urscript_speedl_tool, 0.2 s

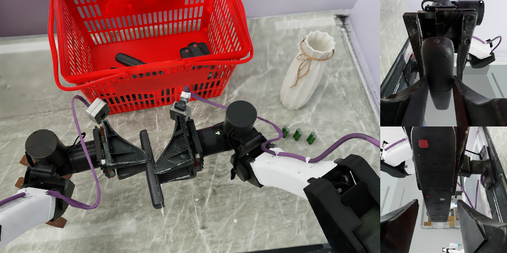R -64 660 229, -96 0 -26, 0 100 0, 56. L -90 661 256, 97 0 25, 0 -100 0, 35. Camera 870, 0 90 44, 100 0 0

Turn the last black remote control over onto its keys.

speedl(in_tool([-0.002, 0.003, -0.102, -0.01, 0.01, -0.08]), a=5) # right
rq_move(101) # right
speedl(in_tool([-0.002, -0.001, -0.018, 0.00, 0.01, -0.02]), a=5) # left
rq_move(255) # left
